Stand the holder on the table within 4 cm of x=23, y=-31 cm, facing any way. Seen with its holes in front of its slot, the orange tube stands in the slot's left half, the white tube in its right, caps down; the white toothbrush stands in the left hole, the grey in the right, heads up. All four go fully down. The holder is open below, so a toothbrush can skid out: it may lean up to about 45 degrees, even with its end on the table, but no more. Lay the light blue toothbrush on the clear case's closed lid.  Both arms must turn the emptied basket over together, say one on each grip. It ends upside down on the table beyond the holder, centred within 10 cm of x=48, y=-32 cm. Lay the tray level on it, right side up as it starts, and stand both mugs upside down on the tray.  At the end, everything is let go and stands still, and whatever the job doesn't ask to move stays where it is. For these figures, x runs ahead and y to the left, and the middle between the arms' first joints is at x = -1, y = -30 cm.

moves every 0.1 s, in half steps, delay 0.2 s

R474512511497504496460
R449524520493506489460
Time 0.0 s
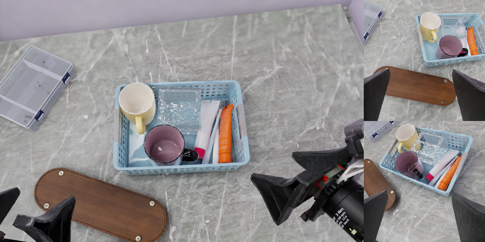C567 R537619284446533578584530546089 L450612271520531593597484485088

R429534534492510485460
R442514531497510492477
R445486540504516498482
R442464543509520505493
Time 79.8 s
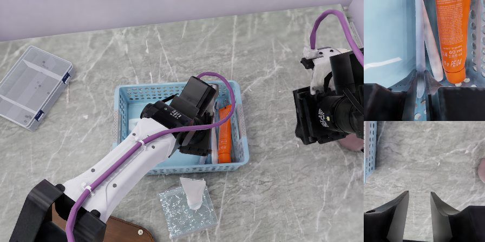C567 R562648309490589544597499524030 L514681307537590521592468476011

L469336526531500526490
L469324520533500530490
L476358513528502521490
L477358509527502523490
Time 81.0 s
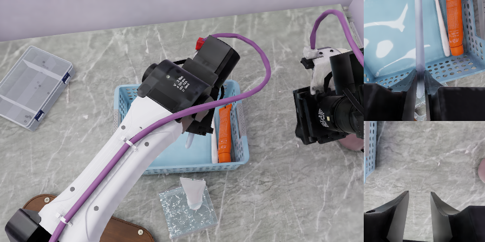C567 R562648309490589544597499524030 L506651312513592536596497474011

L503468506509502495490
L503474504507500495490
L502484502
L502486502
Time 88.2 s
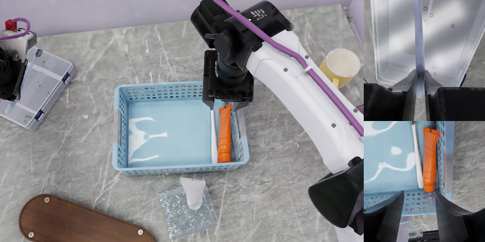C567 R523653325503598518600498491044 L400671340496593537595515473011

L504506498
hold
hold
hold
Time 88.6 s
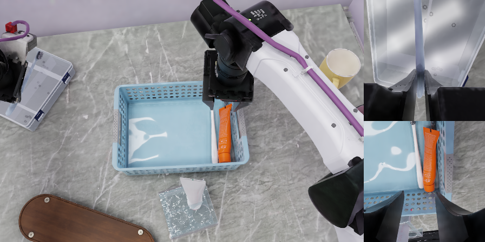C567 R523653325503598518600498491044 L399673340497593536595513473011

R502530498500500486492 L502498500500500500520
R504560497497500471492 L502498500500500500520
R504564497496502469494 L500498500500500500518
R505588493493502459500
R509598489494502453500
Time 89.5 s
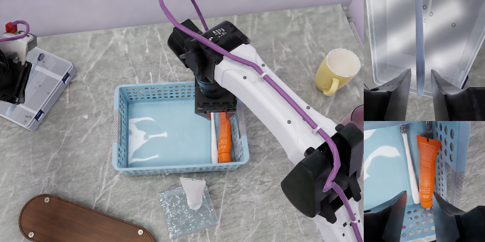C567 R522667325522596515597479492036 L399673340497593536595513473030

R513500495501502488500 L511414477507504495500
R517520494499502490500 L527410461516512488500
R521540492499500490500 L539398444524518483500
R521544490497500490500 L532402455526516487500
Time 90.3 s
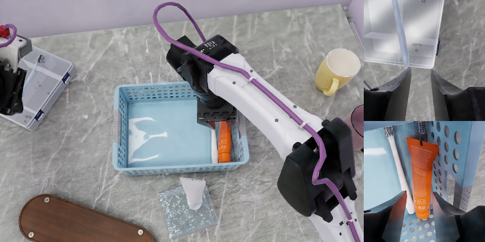C567 R525676323529595512595471492036 L407662328510591539593505465030

R515526510508498501500 L542424471543524479500
R513524510508498503500 L540434473538522482500
R509518509506498503500 L542424469541524481500
R505516509 L546422469543526477500
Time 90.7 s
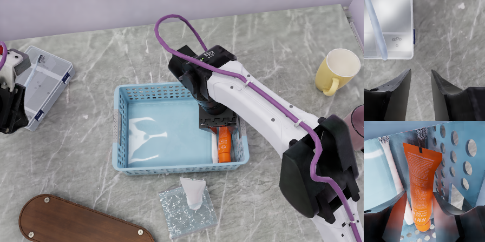C567 R527681322531594512595470492036 L413659319524586546590498457030

R503512504 L542438469535522480500
R508510501 L547436461537524478514
R508510501 L551432460539526477514
R508508501 L545442461535524480511
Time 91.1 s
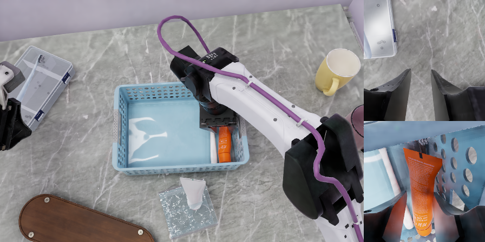C567 R527682323530594514595471491036 L418653312537576553585495448031

R506506501 L547434457537524478500
R504502500 L552432456539526477500
R504502500 L547444459533524478500
R504502500 L550440452535526476500
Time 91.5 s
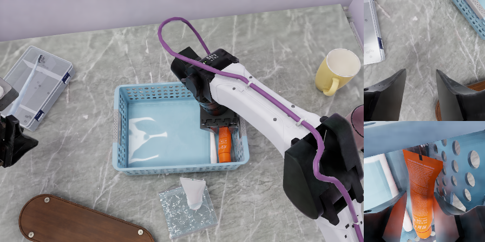C567 R527683323530594514595471492036 L424647305549565558580493440044

R504502500 L554438450537528474500
R504502500 L548450451531524478500
R504502500 L553442446533526476500
R504502500 L557438444535528474500
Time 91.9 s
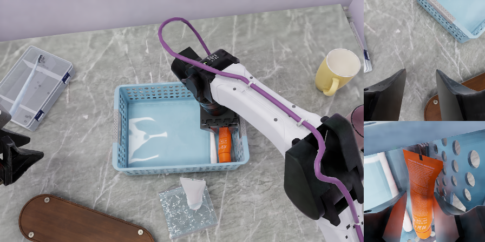C567 R527683323529594515596472492036 L431643298561552559573493432044

R504502498 L548450449531524478500
R504502500 L553446442531526476500
L556444438533528474500
R504502498 L549454445529524475500
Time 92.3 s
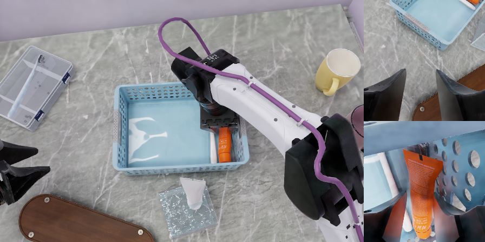C567 R527683323529594515596472492036 L437637290572538558565494424044

R504502498500502500464 L535462460522518481500
R504502500500502500464 L521472478516512488500
R498500500500502500473 L509482489509508493500
R496500498500500500475 L507488493507506495500
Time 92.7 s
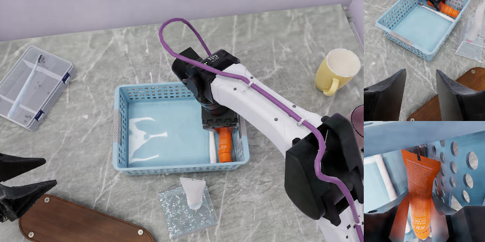C567 R528683323530594515595471492027 L443632284579526555557498418044

R496500498500500500475 L505488493505504495500
R496500498500500500475 L505490493503504494500
R490476503 L505492493503502494500
R483454508 L505494493
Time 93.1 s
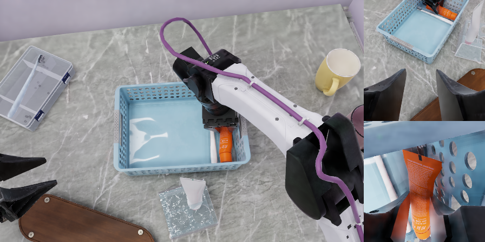C567 R528683323530594515595471492025 L443631284581523554556500417044

R476426511501500506490 L505498495
R475408509503500508490 L502498496
R487424494499500506490
R488422484499500512490
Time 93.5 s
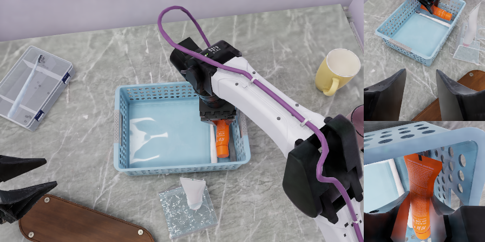C567 R526677327527594519596474491025 L444630283582521553555500416044

R486416482500498518490
R482402484505498525490
R479394489509498525490
R478384495513498528490
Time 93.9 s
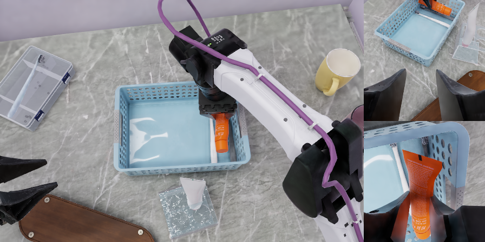C567 R525671327525595519597477491025 L444630283582521553555499416044

R482392496513498526490
R483406494509498523490
R485418494508496521490
R483424494508496519490
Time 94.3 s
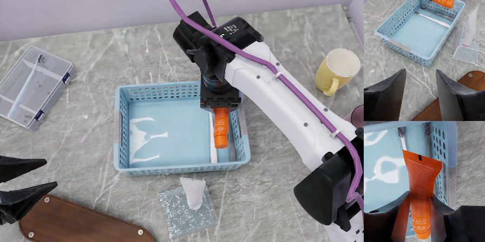C567 R523660327516596523598486490025 L444630283582521554555499416044

R485428492508496517490
R487428492508496517490
R487426492508496517490
R487426494508496517490
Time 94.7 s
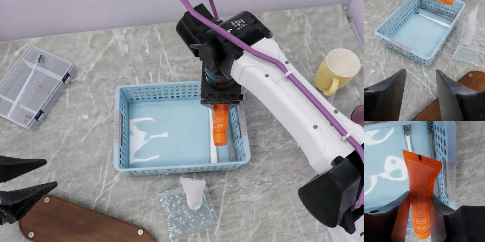C567 R522656327513596524599490490025 L444630283582521554555499416044

R487428494508496517490
R489434495508496515490
R491440493507496513490
R491444493507496513490
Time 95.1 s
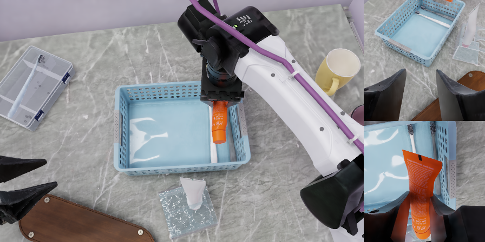C567 R521653327509596526599493489025 L444630283582521554555499416044

R491446493507496511490
R491450493507496511490
R491450493507496511490
R493452495507496511490
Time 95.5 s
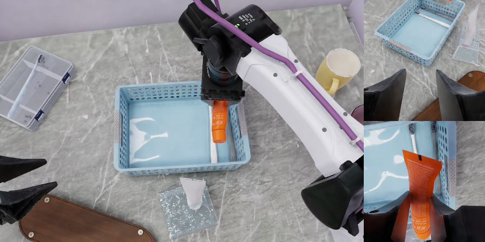C567 R521652327509596526599494489025 L444630283582521554555499416044

R493464495505496509490
R494484497
R498506498
R498518500
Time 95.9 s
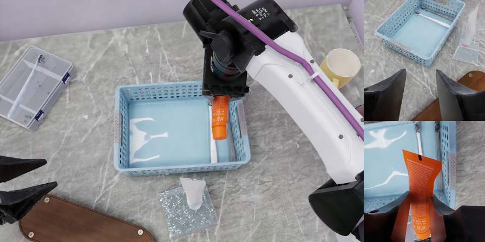C567 R520644326503595530600500491025 L444630283582521554555499416044

R500518500
R500518502
R500518502
R500518502
R500516502
R500516502
R500516500
R500514500
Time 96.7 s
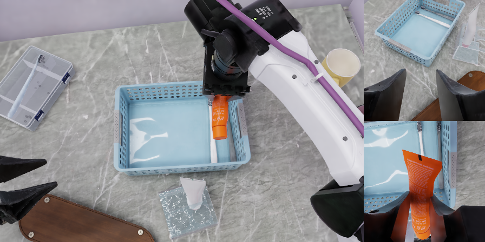C567 R520644326502595530600501491025 L444630283582521554555499416044

R500508500
R500504502
hold
hold
